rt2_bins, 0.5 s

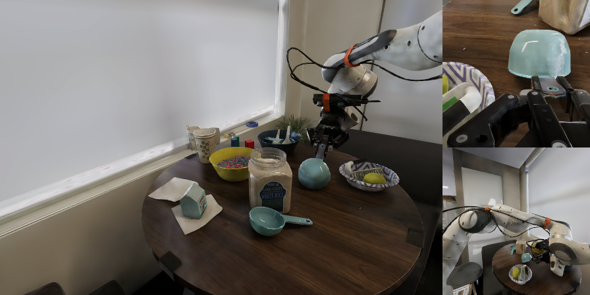R 556 -55 77, -17 85 -50, 98 19 -1, 23. Camera 293 622 393, 68 -62 -38, -70 -71 -8

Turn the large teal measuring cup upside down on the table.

0 129 120 110 128 128 128 255
